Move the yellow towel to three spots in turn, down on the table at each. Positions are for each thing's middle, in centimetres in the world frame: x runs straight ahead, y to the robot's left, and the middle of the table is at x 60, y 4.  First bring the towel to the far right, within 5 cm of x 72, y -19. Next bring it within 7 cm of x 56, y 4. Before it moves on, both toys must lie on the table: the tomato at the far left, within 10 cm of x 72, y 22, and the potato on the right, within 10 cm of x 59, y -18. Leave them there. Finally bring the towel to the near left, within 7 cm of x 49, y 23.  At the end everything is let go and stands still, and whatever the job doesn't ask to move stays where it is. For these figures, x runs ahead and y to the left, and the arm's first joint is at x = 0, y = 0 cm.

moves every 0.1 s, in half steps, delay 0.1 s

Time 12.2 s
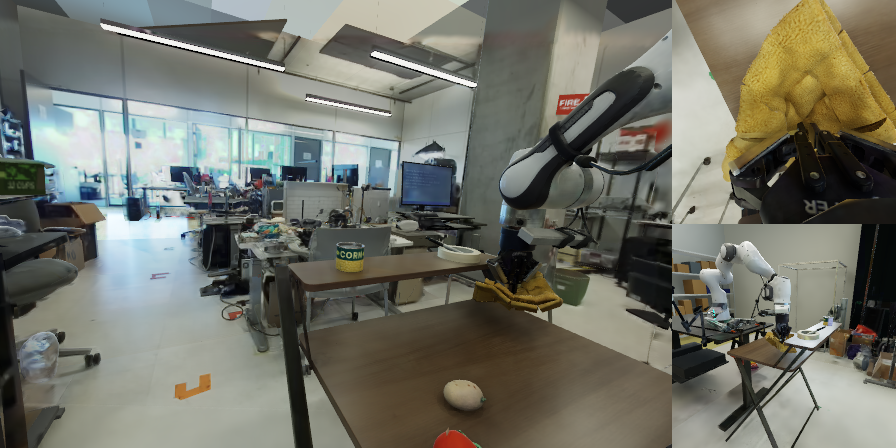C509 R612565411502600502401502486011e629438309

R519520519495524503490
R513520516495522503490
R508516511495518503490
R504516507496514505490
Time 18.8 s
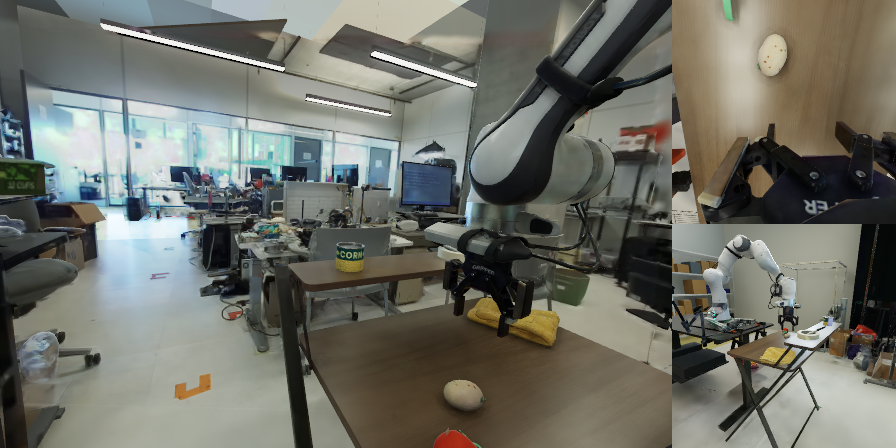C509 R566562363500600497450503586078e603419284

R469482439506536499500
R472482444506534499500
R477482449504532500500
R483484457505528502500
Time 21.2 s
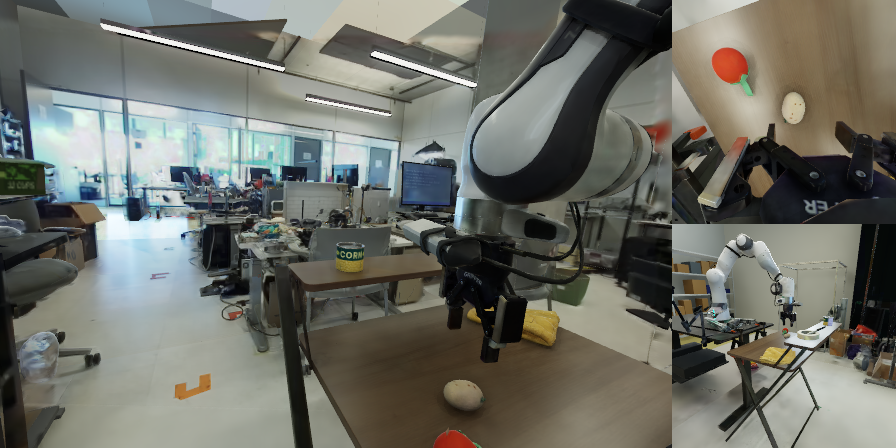C509 R553559345500600500484500599078e596414271

R497504504
R497504504
R497504504
R497504504
R497504504
R497504504
R497504504
R497504504
R497504504
R497504504
R497502504
R497502504
R497502504
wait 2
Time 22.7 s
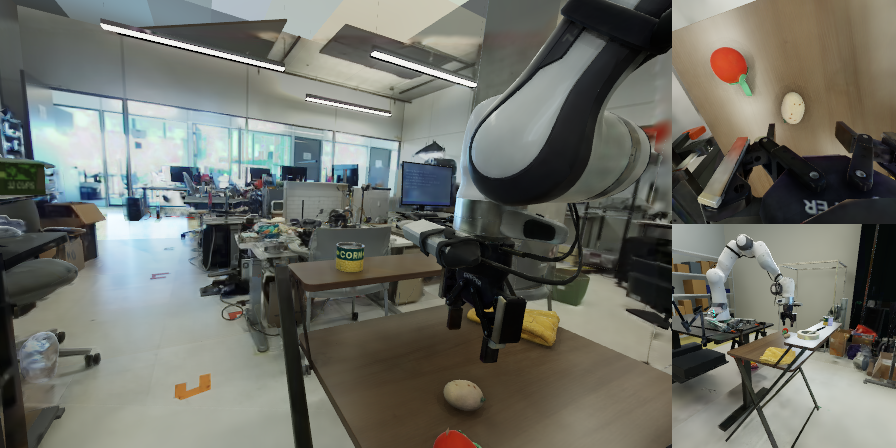C509 R553559345500600500484500599078e596414271

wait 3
R499518494
R499538489
R498566488
R497588486500496500500
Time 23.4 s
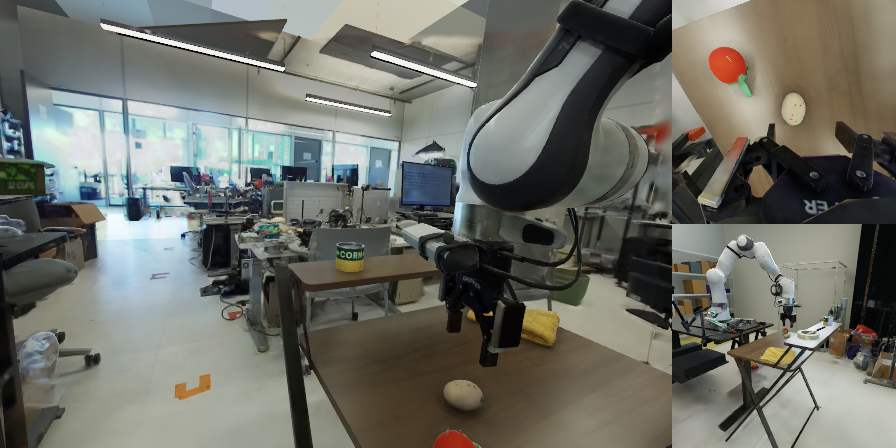C509 R553562344501600500484500599078e595416272

R497590490
R496582497
R496562505
R494546506
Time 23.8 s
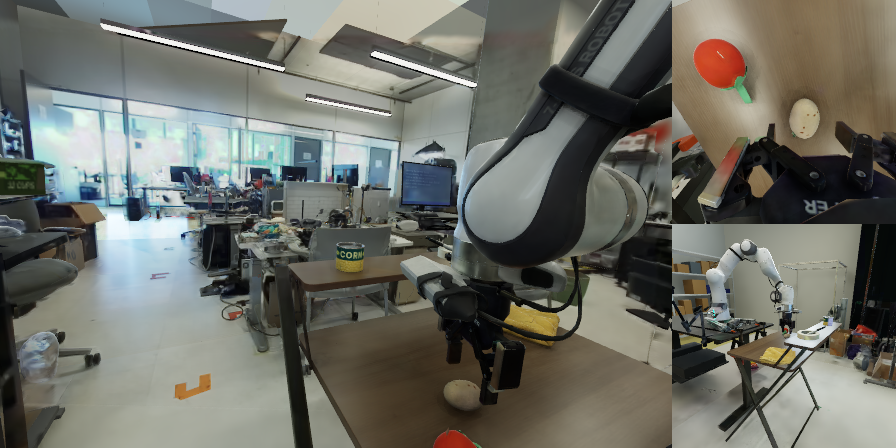C509 R553574342502600500484500599078e591422275

R492530507
R493522504
R492514502
R494508501
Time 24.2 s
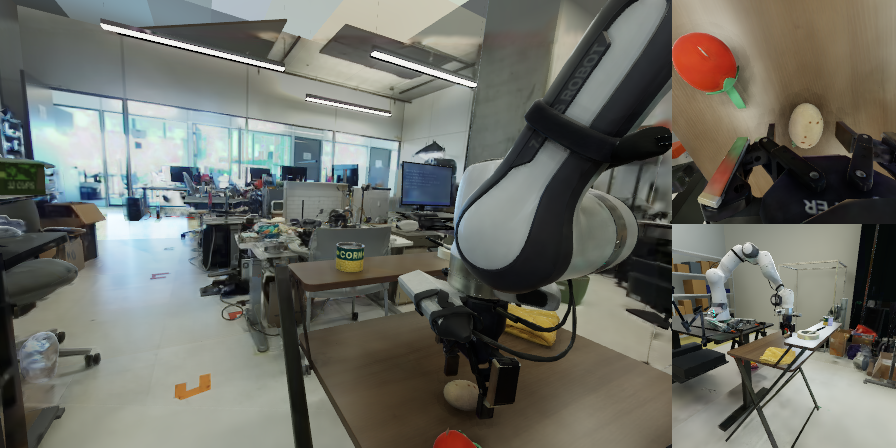C509 R553579343502600500484500599078e589427277

R496504500499498503460
R496502500499498503460
R497502499499498503460
R497502499499498503460
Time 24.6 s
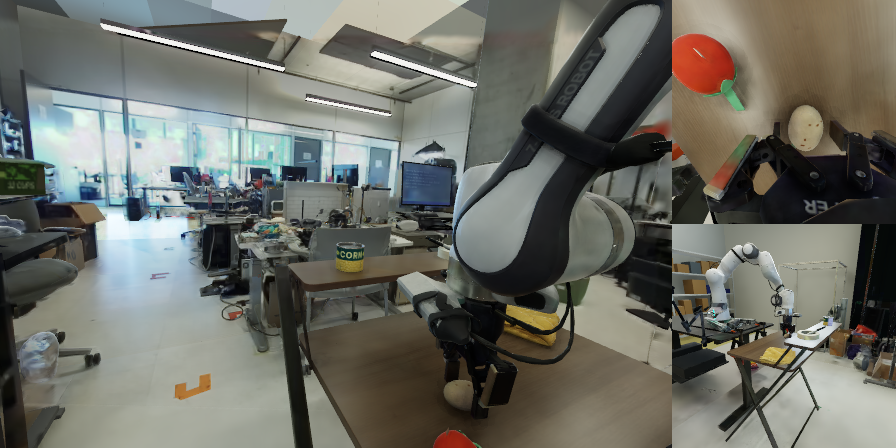C509 R552580343502600500484500599061e589427277

R500502500498498501460
R500500500498498501460
R500500500500498500461
R499500498500500500467
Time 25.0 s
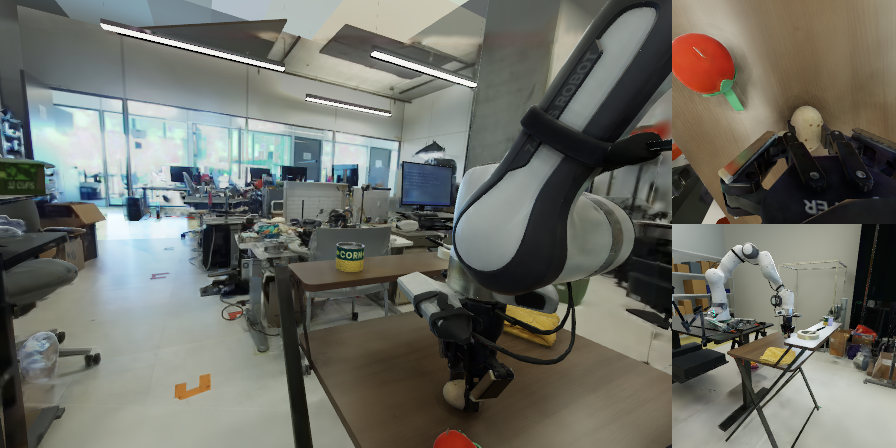C509 R552580343501600500483500599033e589427278

R499500498500500500467
R499500498500500500467
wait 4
R502480499
R502458499
R502430499
R504404498
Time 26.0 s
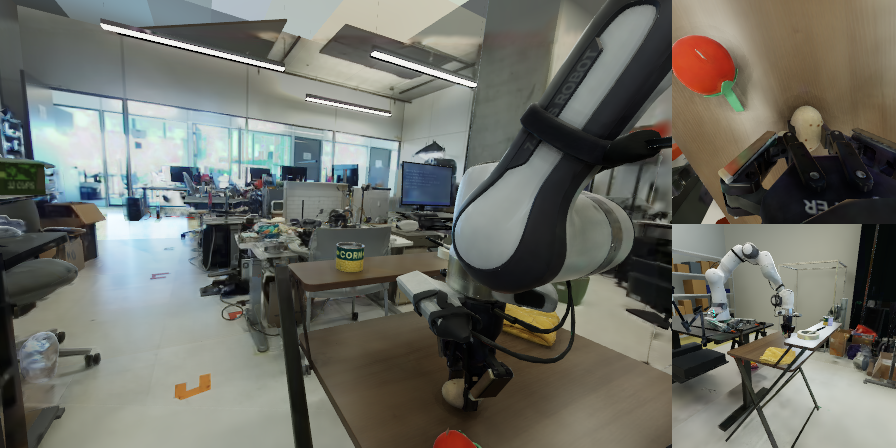C509 R551579344500600500483500599033e590427278

R509414491
R516436483
R522462477496500493490
R526480477496500493490
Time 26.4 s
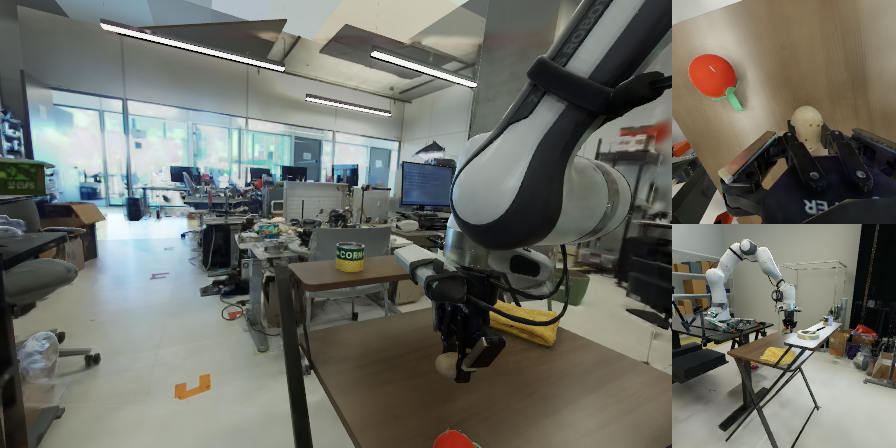C509 R549570346497600501483499599033e592422275

R525486480498500492490
R519486485499500494490
R510486490
R503488494
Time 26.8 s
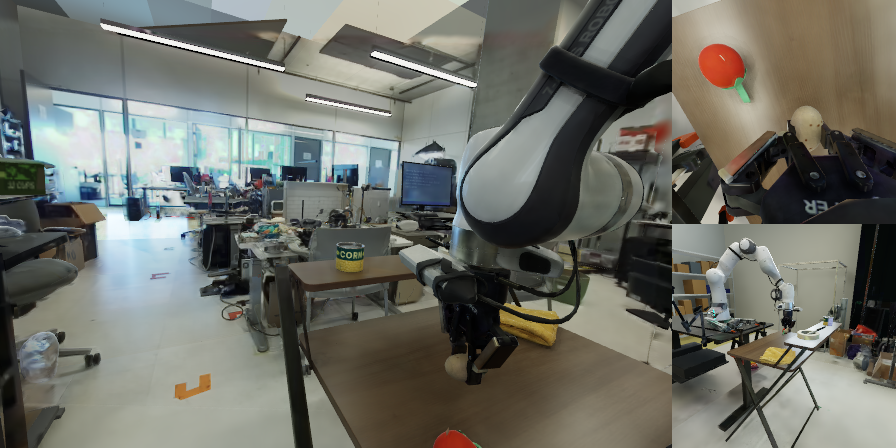C509 R552569343501600500482500598033e593420274

R499494498
hold
R499502503
R499504503
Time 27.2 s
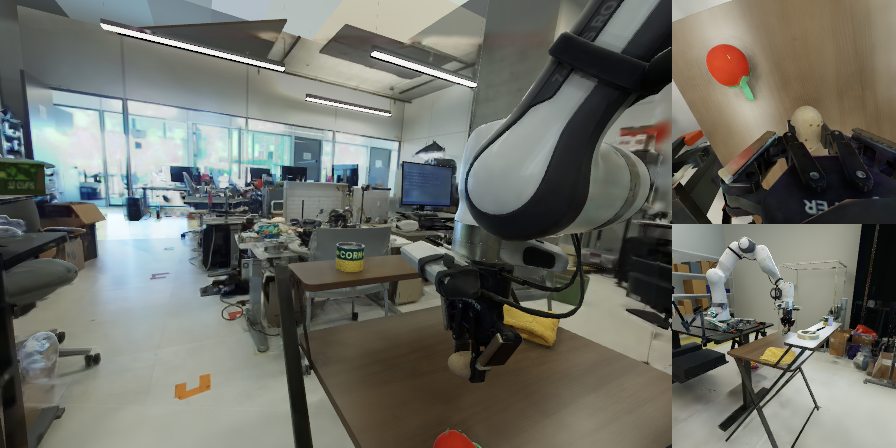C509 R552567342501600500483501599033e593418273

R499504503
R497504504
R497504504
R497504504
R497504504
R497504504
R497504504
R497504504
R497504504
R497504504
R497504504
R497502504
R497502504
R497502504
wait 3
R522498511500490500490
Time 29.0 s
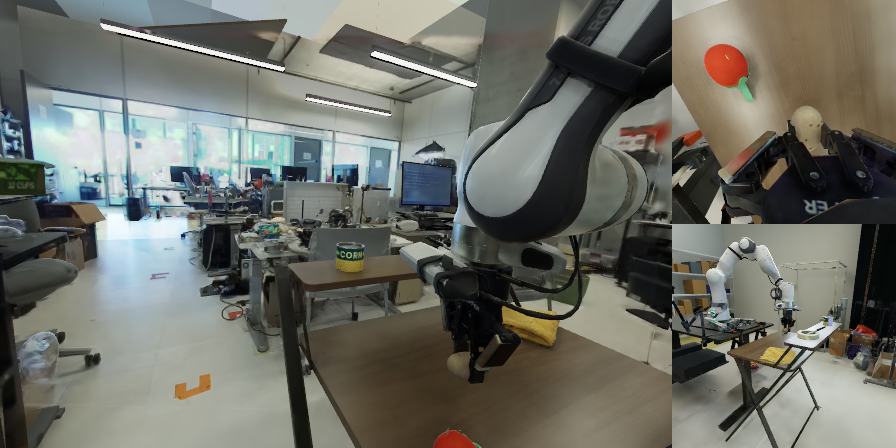C509 R552568343501600500483500598033e593419273

R544496519500478500490
R570494528500466500490
R588492532499458503490
R571492518499466503490
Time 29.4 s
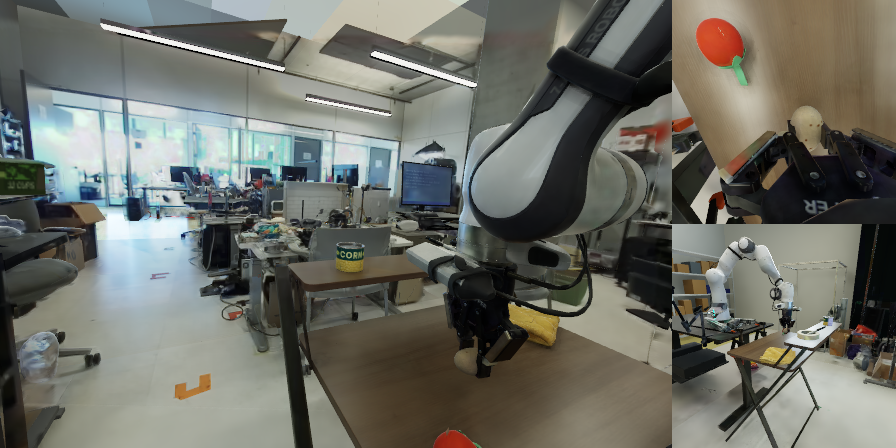C509 R558568347502600500473501596033e595419276

R572488511500464504490
R571482509500458504490
R555480500500464504490
R564478504500462504490
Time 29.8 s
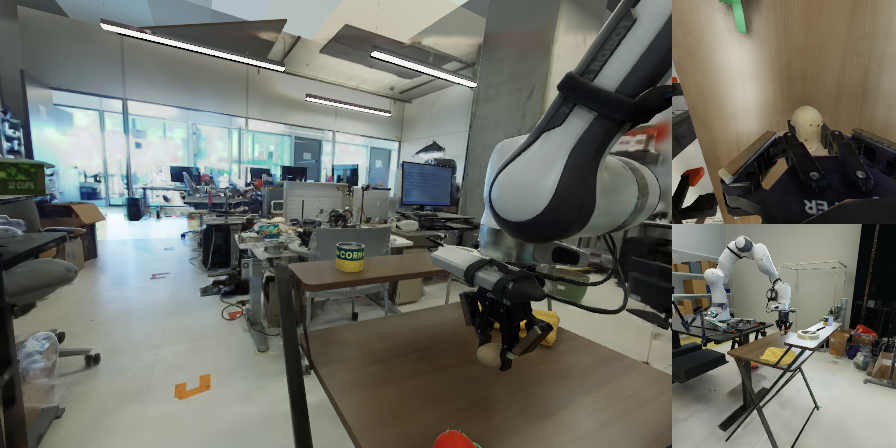C509 R569569353503600500457501590033e600418281

R572478507500458504490
R559480500500466504490
R568482504500464504490
R572482507500458504490
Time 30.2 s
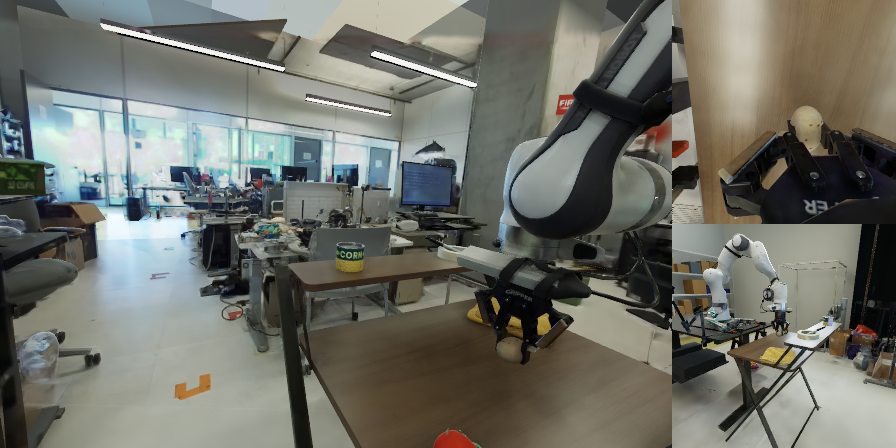C509 R579569357503600500442502581033e605417285

R557482501500464504490
R565482506500462504490
R568482509500458504490
R555482505500466504490
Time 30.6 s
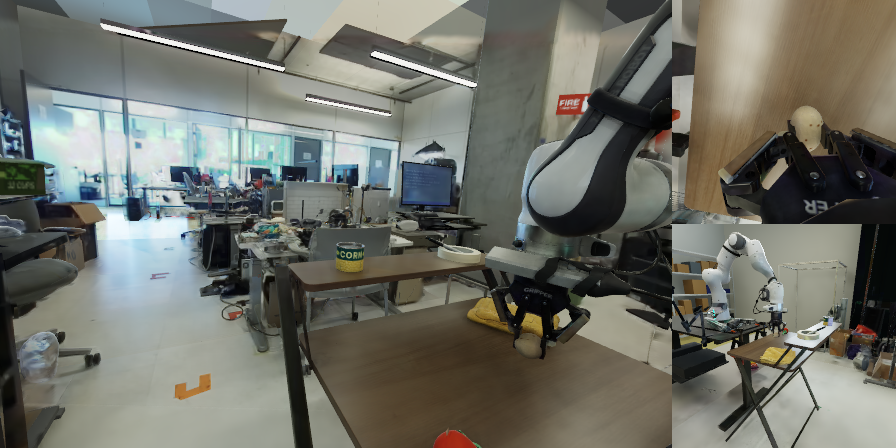C509 R589569360502600500428502570033e611416288

R563482507500464504490
R568484509502458504490
R556484502502464504490
R562484505502462504490
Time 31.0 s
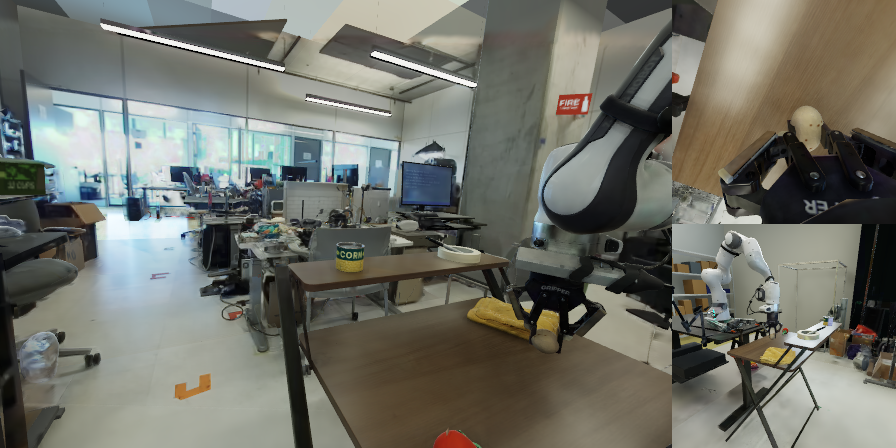C509 R599569364502600499417502556033e617416291

R568484509502458504490
R555484505502466504490
R561484508502464504490
R566484512502458504490
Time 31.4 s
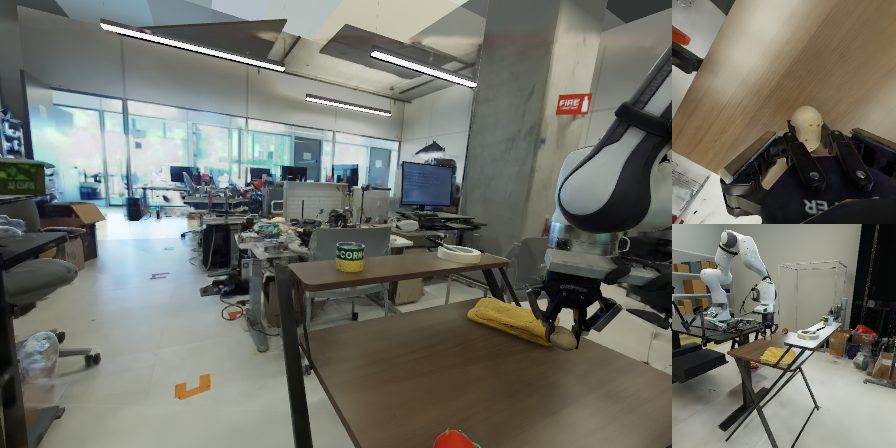C509 R610569368502600499409502542033e623416294

R550484509502464504490
R558484514502462504490
R563484520502458504490
R548484517501466502490
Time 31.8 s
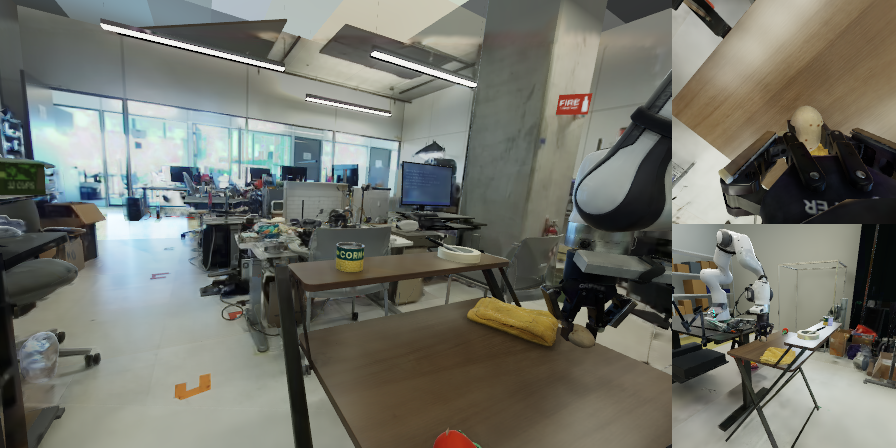C509 R620568370501600500403502525033e630416296

R554492521501468502490
R557502521501468502490
R550506516499470503490
R543522516499478503490
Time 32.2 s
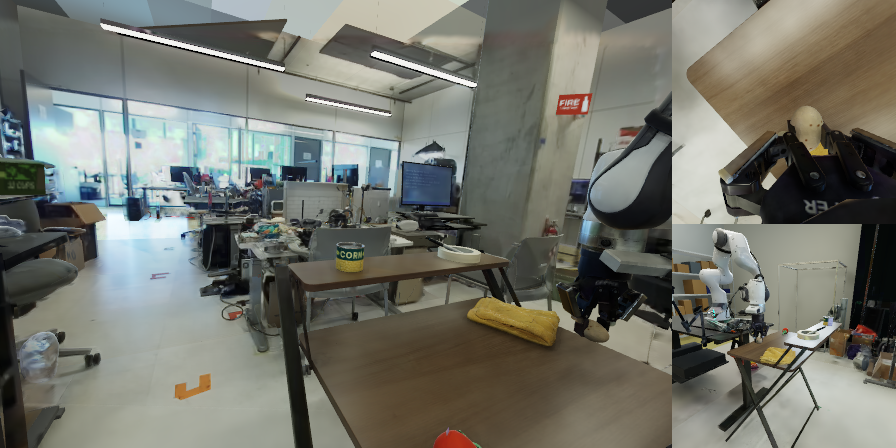C509 R630568374501600501401501510033e635416298

R532534512499486503490
R522540511498492501490
R513540511499494503490
R508534511
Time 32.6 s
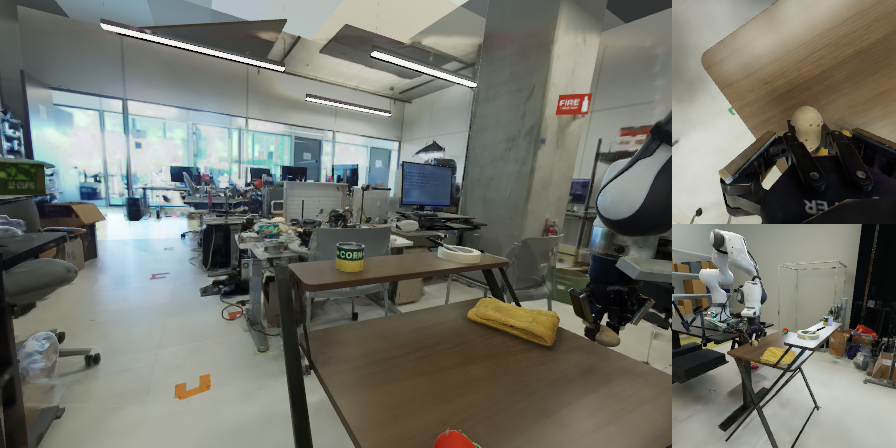C509 R636571376501600500400501505033e639419300

R503530510
R500526509
R498524508
R495522507
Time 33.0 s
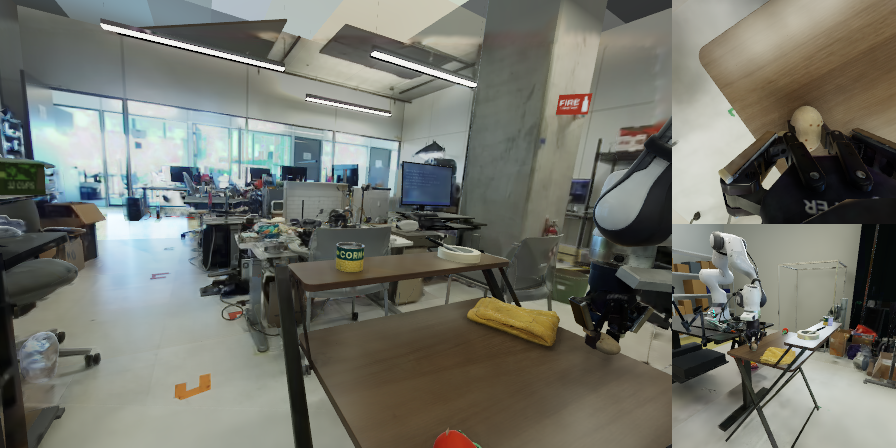C509 R638576376501600499400501504033e640422303

R494522506
R496518505
R496512505
R496508505
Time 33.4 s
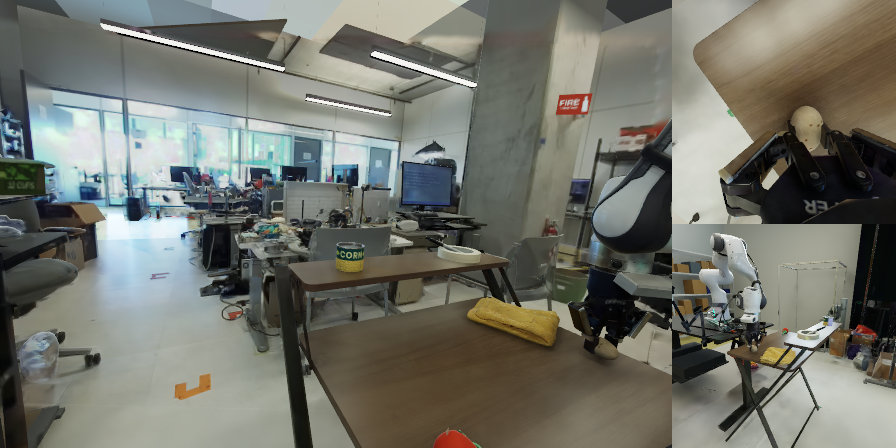C509 R638578377501600499400501504033e640424304

R496504505
R495502503
R495502503
hold
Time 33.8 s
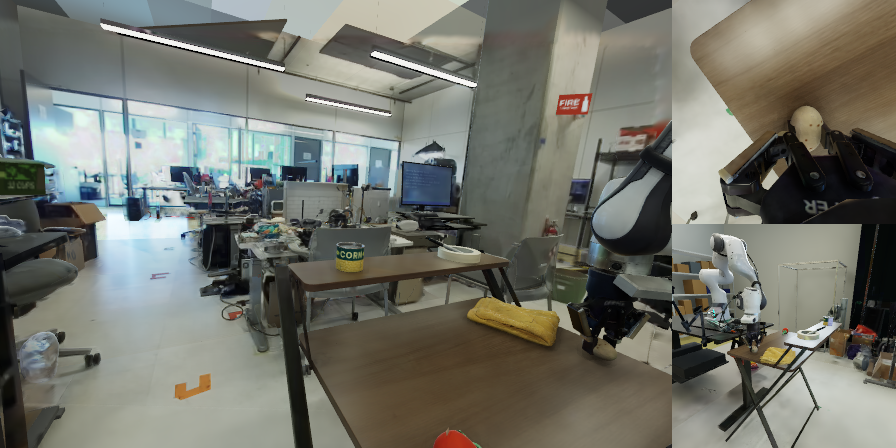C509 R638579377500600500400500503033e640425305

hold
hold
hold
hold
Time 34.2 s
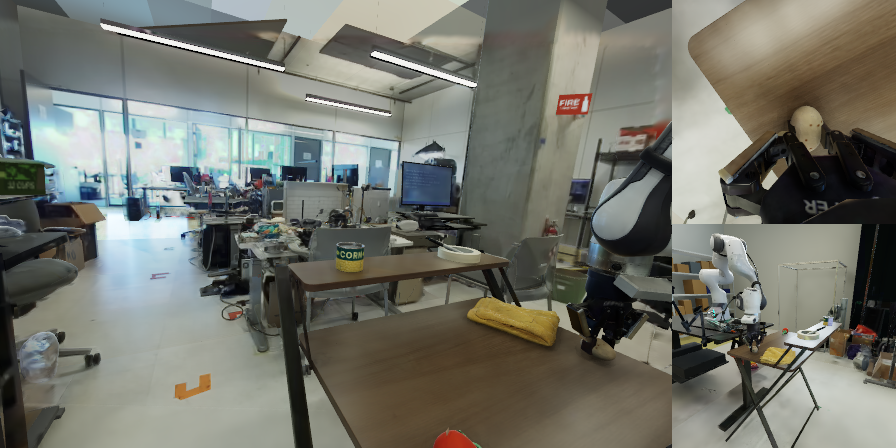C509 R638579378500600500400500502033e641425305

R499498498500500500540
R499498498500500500540
R501498497500500500540
R501498497500500500534
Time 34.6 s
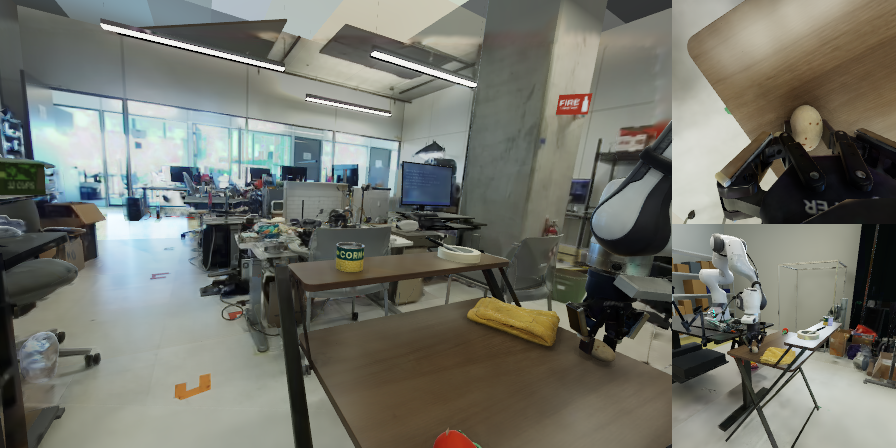C509 R638579378500600500400500502045e641425305

R501498497499500498525
R501498497499500498517
R501498497499500498508
hold
